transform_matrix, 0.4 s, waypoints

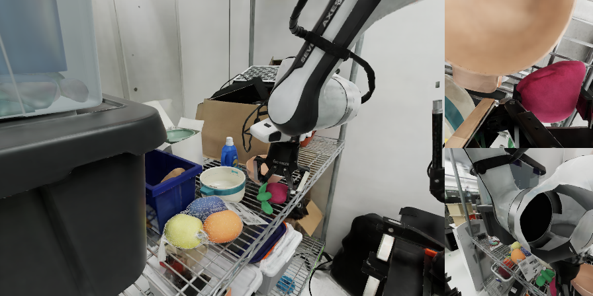R 607 -137 16, 8 1 -100, -92 -38 -7, 54. Camera 344 340 360, 65 -67 -37, -72 -69 -1
matrix: 0.381 -0.921 0.077 0.607 -0.924 -0.382 0.008 -0.137 0.022 -0.075 -0.997 0.016; gripper: 0.054

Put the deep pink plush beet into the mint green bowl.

matrix: 0.253 -0.959 0.126 0.607 -0.967 -0.255 0.006 -0.136 0.027 -0.123 -0.992 0.084; gripper: 0.014
